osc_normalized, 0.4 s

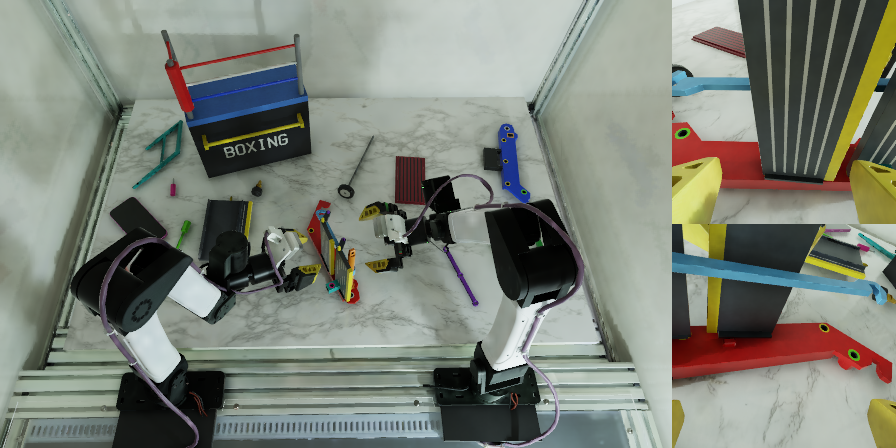R 296 -84 65, 2 91 -41, 94 13 32, 93. L 257 41 80, 41 -88 -26, -91 -42 1, 65. Camera -170 -5 946, 50 -1 -87, -1 -100 1

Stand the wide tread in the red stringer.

[0.000, 0.000, 0.000, 0.000, 0.000, 0.000, -1.00, 0.032, 0.146, 0.047, 0.198, 0.281, 0.204, 0.13]
